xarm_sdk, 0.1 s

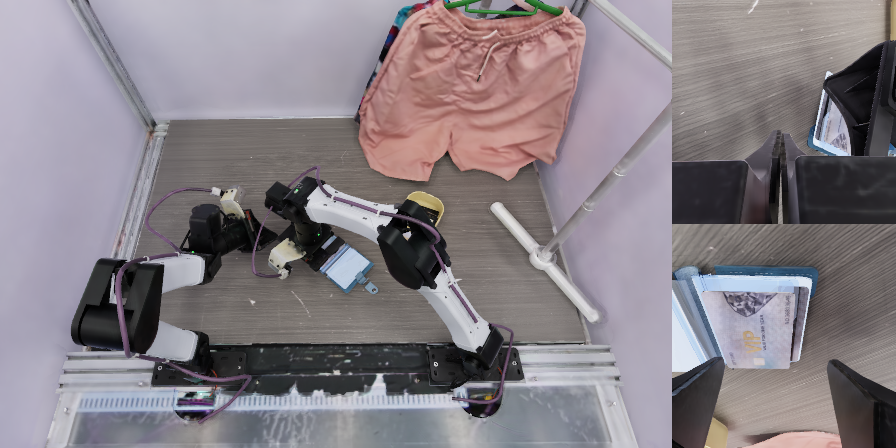R 298 34 37, 2 -1 -100, 66 75 1, 77. L 309 157 60, 64 -62 -45, -31 -75 59, 0. Camera -175 -11 949, 50 1 -87, -1 -100 -2
right.set_servo_cartesian([297.9, 33.6, 36.6, 179.7, 1.1, 138.3])
right.set_gripper_position(728)
left.set_servo_cartesian([308.6, 157.0, 60.3, 127.2, -42.3, 18.9])
left.set_gripper_position(0)

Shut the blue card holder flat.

right.set_servo_cartesian([293.5, 26.6, 36.4, 182.9, -0.2, 139.4])
right.set_gripper_position(734)
left.set_servo_cartesian([308.7, 156.9, 60.5, 127.2, -42.3, 18.9])
